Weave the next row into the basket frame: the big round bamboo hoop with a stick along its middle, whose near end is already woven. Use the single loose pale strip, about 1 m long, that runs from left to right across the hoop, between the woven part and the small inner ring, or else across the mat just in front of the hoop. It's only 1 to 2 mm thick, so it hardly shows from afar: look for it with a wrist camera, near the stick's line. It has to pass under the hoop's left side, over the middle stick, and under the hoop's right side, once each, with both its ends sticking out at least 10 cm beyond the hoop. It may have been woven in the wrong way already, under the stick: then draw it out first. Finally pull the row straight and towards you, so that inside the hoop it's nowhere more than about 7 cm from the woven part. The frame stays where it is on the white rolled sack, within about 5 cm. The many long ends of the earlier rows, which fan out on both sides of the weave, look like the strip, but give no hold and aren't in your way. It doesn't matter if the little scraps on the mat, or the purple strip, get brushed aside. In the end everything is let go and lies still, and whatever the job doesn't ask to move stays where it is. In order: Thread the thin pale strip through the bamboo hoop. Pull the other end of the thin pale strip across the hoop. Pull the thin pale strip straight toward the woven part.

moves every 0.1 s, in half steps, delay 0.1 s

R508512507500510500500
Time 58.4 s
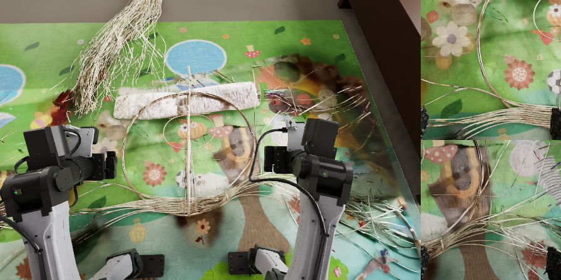C565 R556653312502588548600497500094 L426652305496586551600503503094

R513524515500518502500
R524540526500532502492
R531546537502544500492
R537550545504552500491
R540550551504556500495
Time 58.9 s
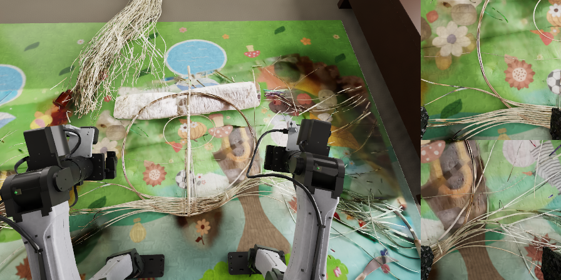C565 R558661313506590543599499487086 L426652305496586551600503503094

R544552554504558498492
R546552554506558498494
R544552550506558498492
R546550550506560498495
R544550550506560496492
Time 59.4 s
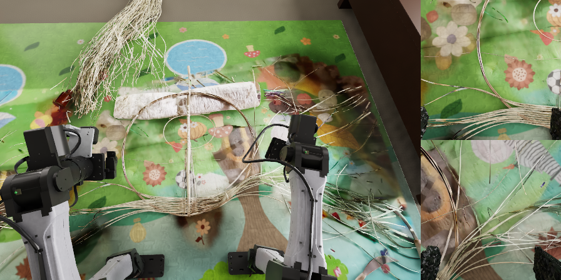C565 R565674321519591536590499457074 L426652305496586551600503503094

R544554548504560496495
R545556546504560496492
R545556544504560496495
R545556542502560496492
R543552537502556496495
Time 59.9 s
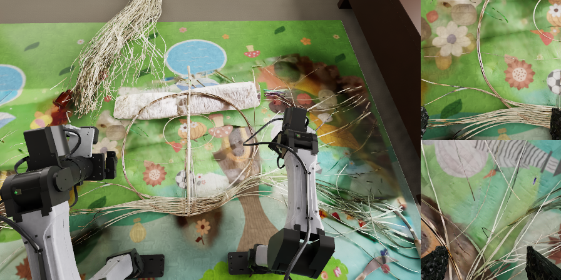C565 R571687329529592526571498430062 L426652305496586551600503503094

R534530531504544496500
R534514531508540495494
R532504531511536493494
R532506531509534493500
R528512524504530494500
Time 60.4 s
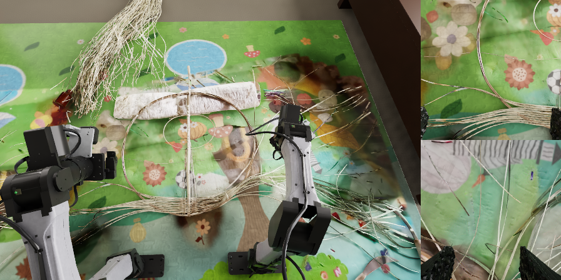C565 R575696333533593517553497415053 L426652305496586551600503503094

R525504520504524494500
R525500516505520492500
R525498514505520492500
R525500514503520492500
R525504516502520494500
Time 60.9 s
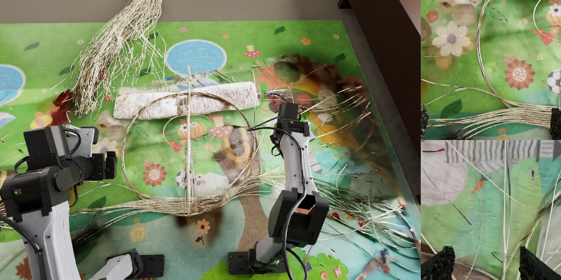C565 R576699335535593514544497410053 L426652305496586551600503503094

R525506514500518494500
R523502510500516494500
R524496506500512494500
R522492502501510492500
R522490502501510492500
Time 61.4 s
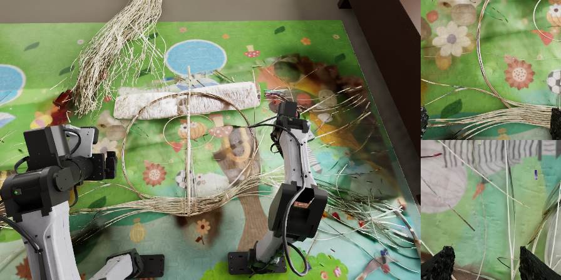C565 R577701337535593512539498408053 L426652305496586551600503503094

R522490502501508492500
R520490502500508494500
R518494499498506494500
R512498497498504496500
R504502494
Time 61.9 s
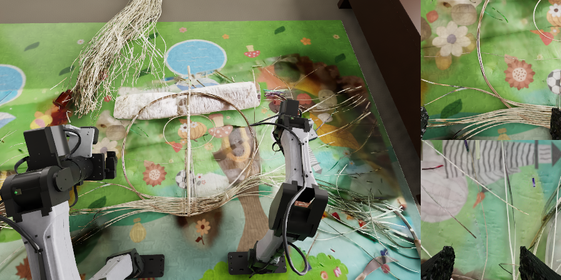C565 R579700338538592513536498407053 L426652305496586551600503503094

R500502496
R498502496
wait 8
R484520495495502512495
R471540492492504521495
R455564490488504531495
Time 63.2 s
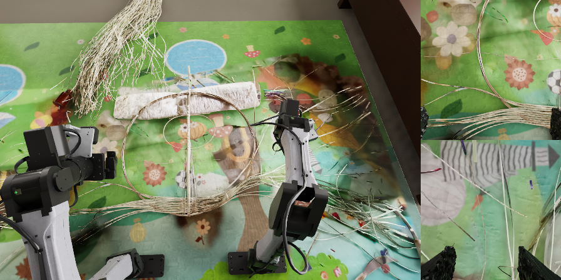C565 R580700338538592512535498406050 L426652305496586551600503503094

R443582490487504537500
R439586487487506539500
R445592486489504535500
R452592492494504530500
R464586499498502522500
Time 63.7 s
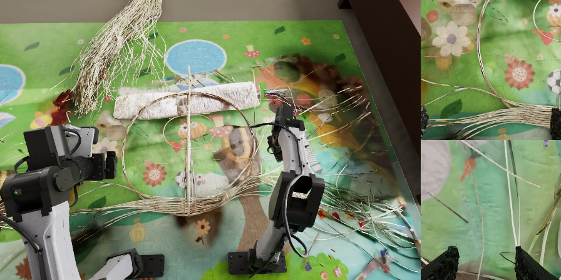C565 R573714335523597502532494405047 L426652305496586551600503503094

R475574510503500514500
R481564515507500511500
R485562517507500509500
R485544515507500509491
R485528515505500508491
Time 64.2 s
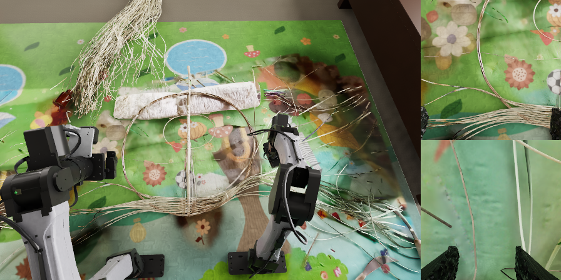C565 R571727334519598500531494405045 L426652305496586551600503503094

R485514513506498506485
R485512509504498506489
R485512507504498506467
R486512505501498508472
R488512503502498506490
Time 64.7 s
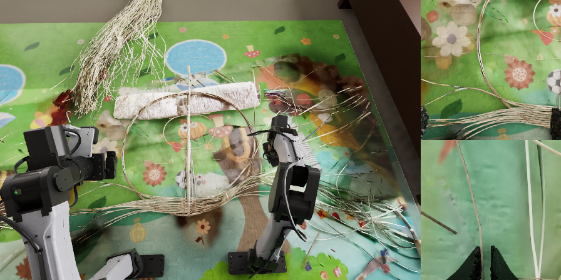C565 R571728335518598502531496405005 L426652305496586551600503503094

R488510501
R490510499
R490510497
R492490497
R492472497
R492454499
R492436499
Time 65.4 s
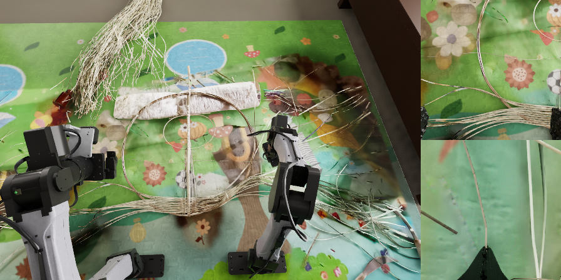C565 R570728335517598502531496405001 L426652305496586551600503503094

R494436502
R496444502
R496454500
R498456502
R500456504
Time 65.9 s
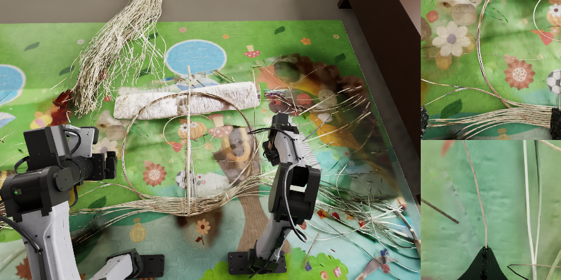C565 R570726335515599500531495405000 L426652305496586551600503503094

R500458506
R500470504
R500486502
hold
R500506500
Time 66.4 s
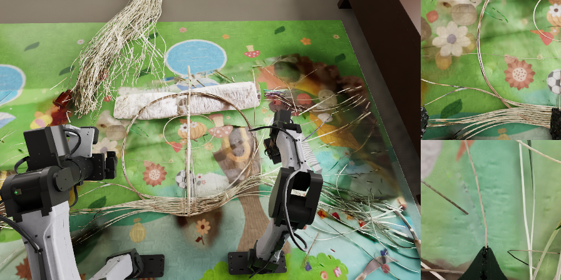C565 R570720335516599503531498405000 L426652305496586551600503503094

R500506502
R500506502
R500506502
R500504502
R500504502
R500506502
R502506500
R500506500
R524502504502502496500 L514510505500492498500
R548500506504504494500 L529520510498482496500
R573498510509506489500 L543532517498472494492
R597496513513506485500 L547532520501462492492
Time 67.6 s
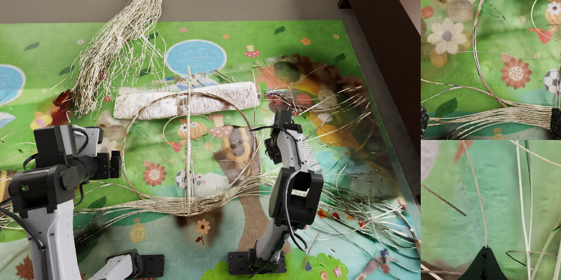C565 R571720335516599503530498405000 L430655306496587548600502504093

R597494515513504483500 L535524519504460494500
R599494516514502479500 L533522521506454494495
R601492518514502477500 L532524523506452494495
R597492517514502477500 L530526522504454494500
R603492518514502477500 L532532525502454494495
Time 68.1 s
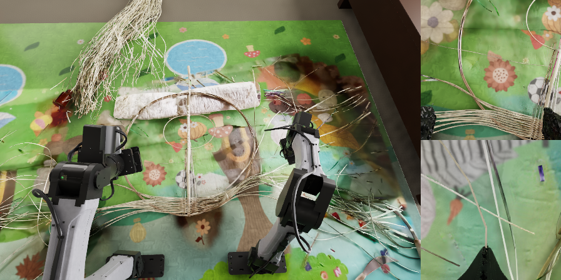C565 R587719336521597509525503403000 L441661309491588546597498522083

R609492518514504477500 L534536527502452494495
R603492520514504477500 L532536525502456494500
R607496520514504477500 L534536525502454494494
R607498518514504475500 L534536525502452494494
R603498518512502477500 L534534523500456494500
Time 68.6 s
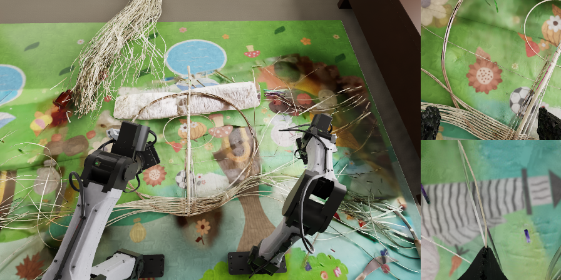C565 R603717338529594516522510403000 L450668313486590542590494543074

R609496518512504475500 L535534521500456494495
R613492521514504475500 L536532523502454494495
R607492520514504475500 L537526521504458496500
R609492518514506475500 L538522525504458494494
R611492519514506475500 L540518527506456494494
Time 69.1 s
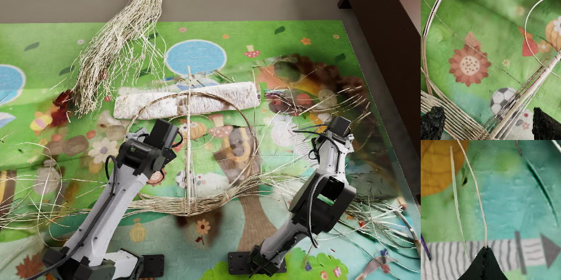C565 R619716339537590522520515403000 L460678316481592534578493562067

R607492520514504475500 L538514525506458494500
R609492518514506475500 L540520521504458496495
R611490519514506475500 L541524519502458496495
R607490518514506475500 L535522519502460498500
R609488516516506475500 L537526517500460498495
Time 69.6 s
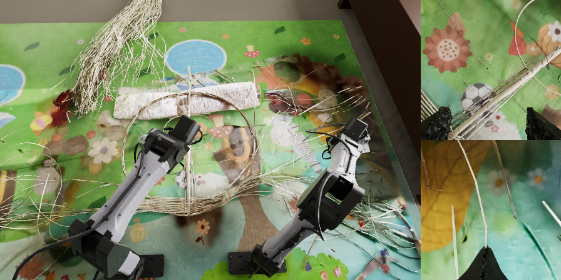C565 R636715341546585526517521404000 L471684322479593531561488578059

R611488515516506475500 L537526515500458498495
R605488516516504477500 L533526511498460500500
R603488518516504477500 L530528504496462502494
R593490517514504479500 L522526500494464502494
R585490519513502481500 L518522495494468504500
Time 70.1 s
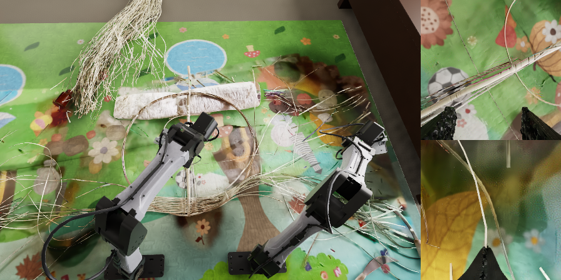C565 R652714343554579530515526404000 L482691327478594528542483589050

R575492518513502483500 L515518493492474503500
R557494514511500485500 L507512488492480505500
R551496512511500485500 L503510486492484505500
R547496512509500487500 L501510484490486505500
R549496514509500487500 L501512484490488505500
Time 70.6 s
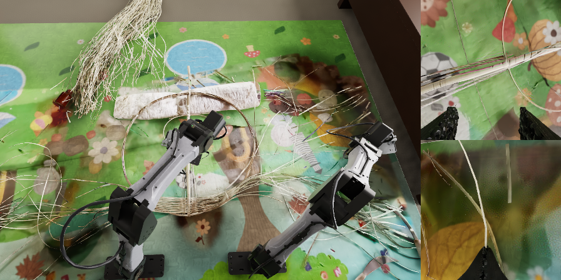C565 R661713344559575531514529405000 L486694330477594526529481594049

R549494512509500487500 L503512482488490505500
R546496508509500487500 L504514480488490505500
R544498507509500487500 L503512482488492505500
R543498509509500487500 L504512480488492505500
R539498511509500489500 L500510480487494507500
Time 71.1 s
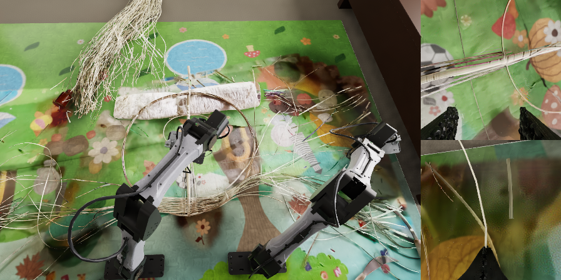C565 R665713344561573533514530406000 L489695331477594524523481595049

R533496511507500488500 L496508478487496507500
R529496508507498490500 L494506477487498507500
R528498506507498490500 L492506477487498507500
R528500506505500490500 L492506477487500507500
R526500504505500490500 L492506477487500507500
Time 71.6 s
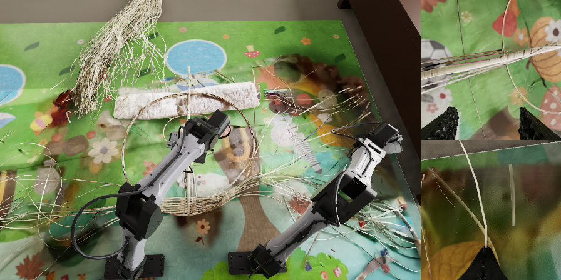C565 R666712345561572533515531406000 L489696331477594524521481596049

R524500504505500492500 L492506479489500507500
R518496503505500492500 L493504483492500505500
R512492505504500494500 L495502488494500504500
R504492506 L496500494
R500498504
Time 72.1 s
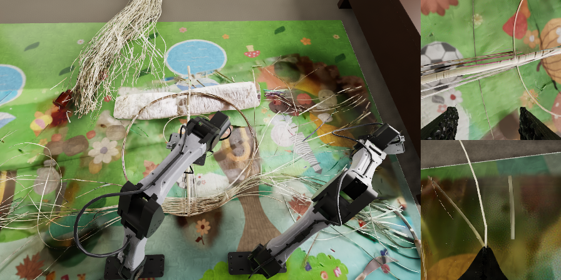C565 R670713345564569535516533407000 L489696329474595519521486597049

hold
R496502502
R496504500
R496504500
R496504500
R496504500
R496504500
R496504500
R496504500
R496502500 L512514503496498494500
R496504500 L524530502491498487500
R496502500 L540552503484496477500
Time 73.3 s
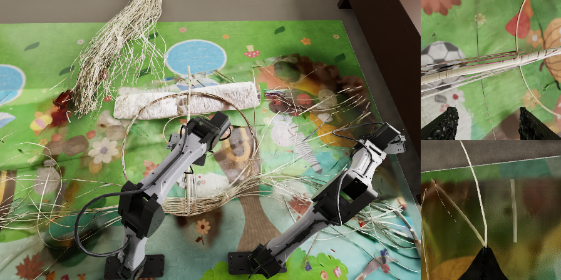C565 R670712346564568535516533407000 L489697328475595517521488597049

R496502500 L552566506480494468500
R496502500 L548552508486496471500
R496502500 L545556511488494471500
L543562513488494469500
L541568513488494471500
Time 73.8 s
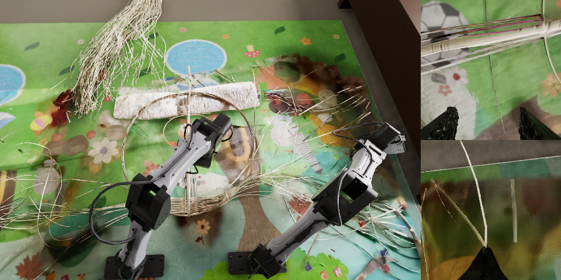C565 R670712346564568535516533407000 L497708327488599505519497598049

R498504498 L529578508488494479500
R498502498 L520582504491496485500
L512574503495498490500
L506568504499498492500
L503562508501498492500
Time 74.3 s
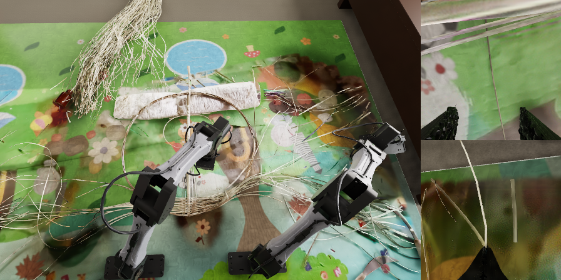C565 R670712346564568535516533407000 L502720327497600498518502598049

L501560508502496494500
L499548508502496496494
L497536508500498496494
L497524508500498496492
L496518504500498498494
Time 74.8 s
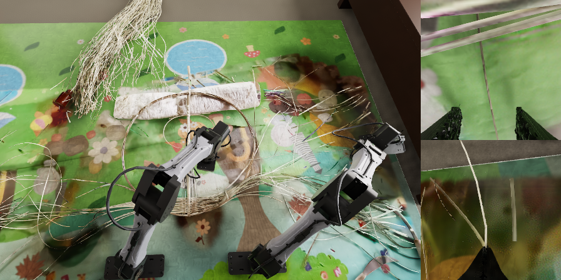C565 R670713346564568535516533407000 L502727328498600499517501598042

L492518501500498498491
L492518499498498498493
L492518499498498498490
L492516499498498498493
L492514499498498500472
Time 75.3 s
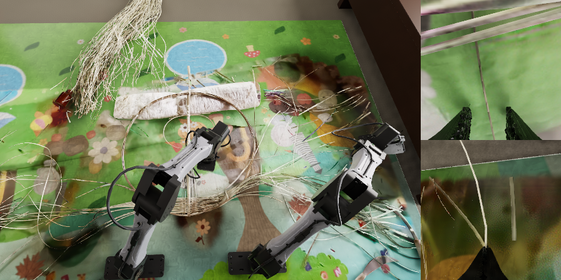C565 R670713345564568535516533407000 L502728329499600499517501599028

L494512498498500500475
L496510498498500502491
L496510498
L496510498
L496510498
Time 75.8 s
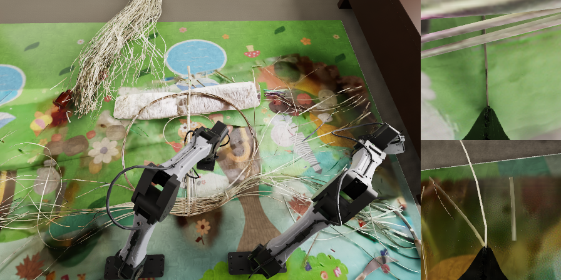C565 R670713345564568535516533407000 L502728329500600499516501599001

L496494498
L496478498
L496462498
L496444498
L496446498
L498450502
L498462500
L498462500
L500462502
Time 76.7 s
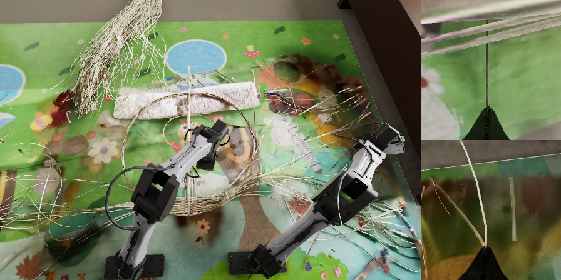C565 R670713345564568535516533407000 L502726328499600497516503599001

L502462504
L502468504
L500476500
L498484498
L498486500
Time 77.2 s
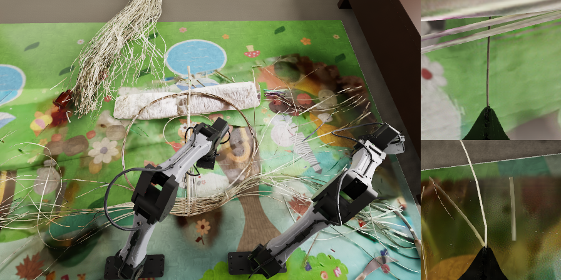C565 R670713345564568535516533407000 L502723328499600497516503599001

L502486502
L502486504
L504488504
L502490504
L502496504
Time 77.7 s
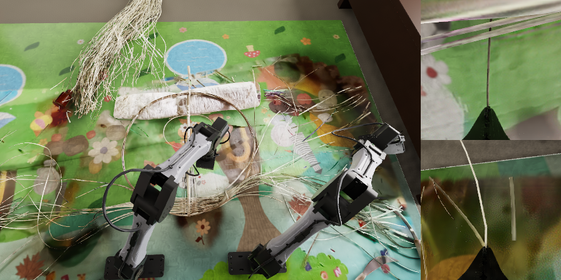C565 R670713345564568535516533407000 L502722328499600497516503599001

hold
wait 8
L528502496502506494500
L555502490505510488500
L581500488509516483500
L604496484512520479500
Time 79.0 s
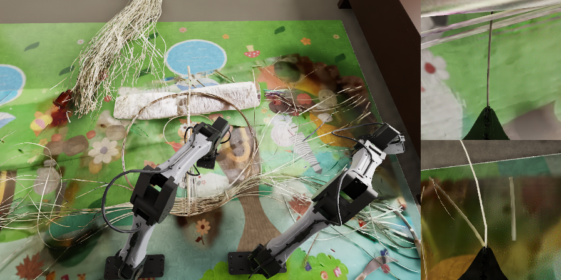C565 R670713345564568535516533407000 L504721328500600499518501598001

L614494483512520477500
L585496490510514481500
L583492496513512481500
L587492497515514481500
L601488494520516479500
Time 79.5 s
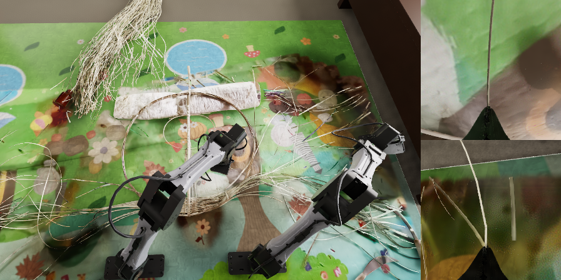C565 R670713345564568535516533407000 L519720325508599506528492596001

L605476496527516482500
L598466502533514485500
L579444512543506487500
L564422523551502490500
L550408526553498492500
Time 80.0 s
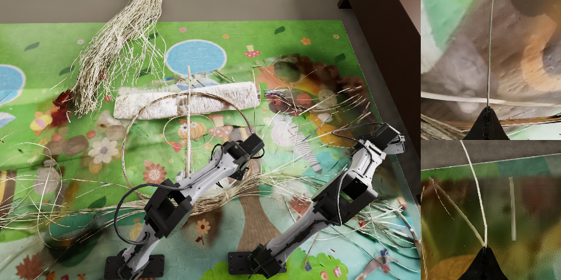C565 R670713345564568535516533407000 L534717322515597518538477590001

L540408525551498492500
L524436524538496497500
R498500500 L510460523526494500500
R492500499498500504500 L474482524508488505500
R484500499498498506500 L446488524493486508500
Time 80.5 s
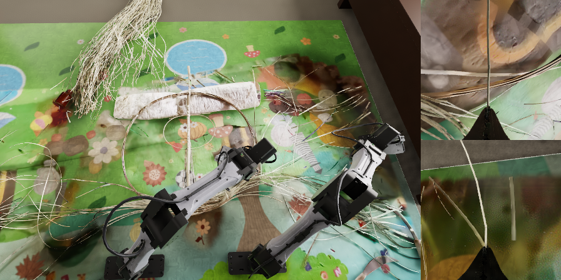C565 R670713345564569535516533407000 L538705324516591538538459583001

R486498499498498506500 L455490515494488506500
R482494499497498508500 L435496515485486507500
R476492500497498510500 L427502508481486507500
R470488502497498510500 L417498506475486506500
R475482506501498508500 L440494501482490503500
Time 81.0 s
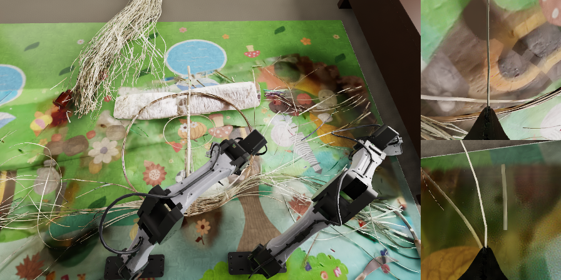C565 R668716344561573532514530406000 L527705328507594533533467588001

R471474508501498508500 L440490499480490500500
R465470507501498508500 L438492495478490498500
R461466507501496510500 L426492496476488498500
R467460510504496506500 L442492496482490499500
R455464507499498512500 L438496497482488497500
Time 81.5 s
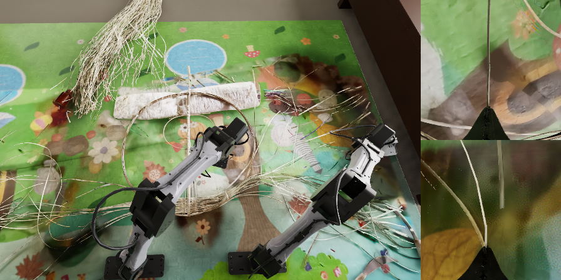C565 R663718343556578530513527405000 L512705331501598522523479595001

R440470503495498516500 L438502493481488492500
R426476502492498521500 L428506492477484490500
R414476501490498523500 L416516494475480488500
R406474499488500525500 L416524492473478488500
R404476497486500525500 L425528486475480486500
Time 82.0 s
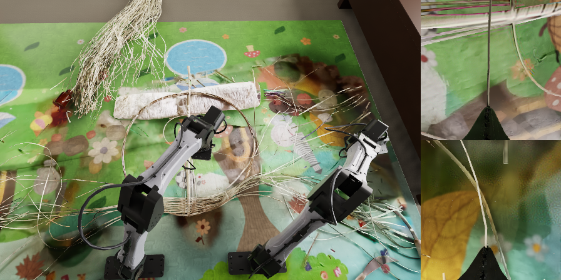C565 R652719343546585525512522403000 L497704335503599513509487599001

R400478494486502527500 L433530483477482484500
R400476492484502527500 L435530483479480482500
R402472491484502525500 L437528489483480481500
R414464491486504521500 L442540492490482479500
R421464490488504519500 L446552492496484478500
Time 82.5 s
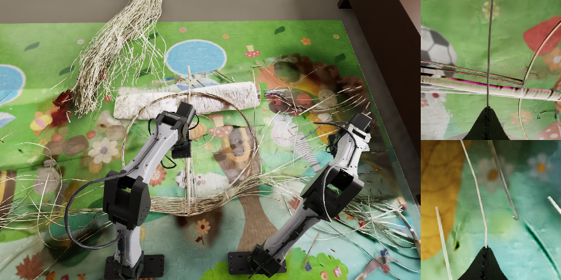C565 R634721343531594513510511401000 L479710334508600501490499600001

R442462492493504513500 L471544492500490480500
R450462492495504512500 L476550500506494480500
R454460492495504512500 L475554506510494481500
R462460497497502508500 L480548502507496483500
R456460499495502508500 L461536505507498490500
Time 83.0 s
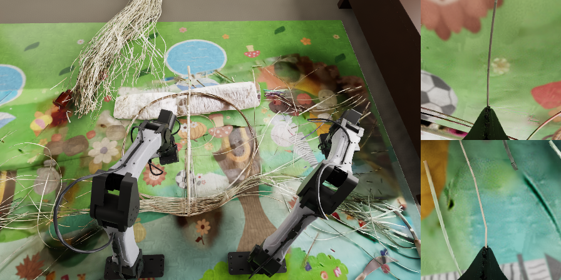C565 R624721341524597507508505400000 L468720332515599500480503598001

R450464496495502510500 L449524506506504496500
R458464497495502508500 L458518501504506498500
R450464494495502508500 L444512494502506502500
R444464494498502506500 L436510491502506504500
R440464493498502506500 L431508489500506506500
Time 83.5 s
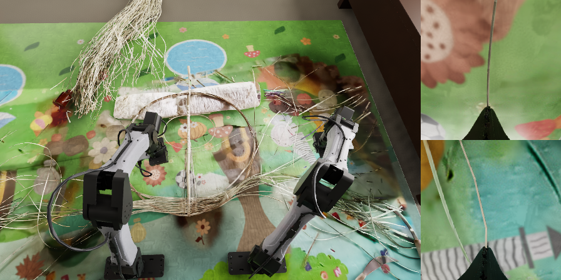C565 R617720342520598503508501400000 L458723333515599502478502598001

R429468489495502508500 L419508486499506508500
R423474484493504508500 L415510481497506508500
R421482480491504509500 L417510478495508508500
R421484478491504507500 L416510475493508508500
R423482480493504508500 L416510471493508508500
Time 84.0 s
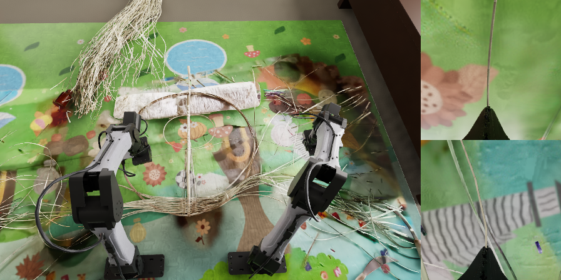C565 R606718342518598502509500400000 L441723334512599504477499597001

R443480480494504506500 L440508473494508506500
R463478483496506504500 L460508477494508504500
R477482482496506504500 L477508480494508504500
R482484479496504504500 L483508483494508502500
R482484479496504504500 L483508483494506502500
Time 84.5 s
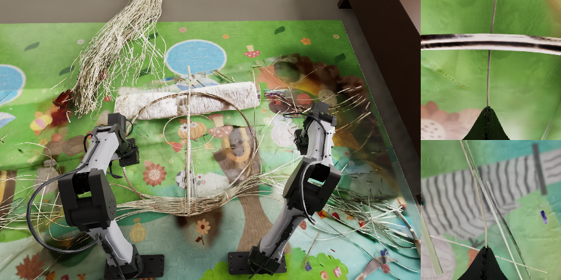C565 R598718342517599500509499400000 L431723333509600503479499598001

R483482481 L487508485494504502516
R485478485 L493508487494504500516
R485480485 L499508488494504500512
R485480485 L499508490
R487484487 L499508490
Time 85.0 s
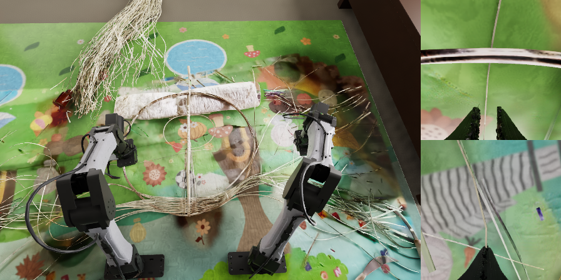C565 R598717341517599500507499400000 L429723332509600502480500598016

R491490489 L499508490
R495500492 L497482492495506510500
R496502496 L496456494494510520500
L494438496494512526500
L496430498496516528500
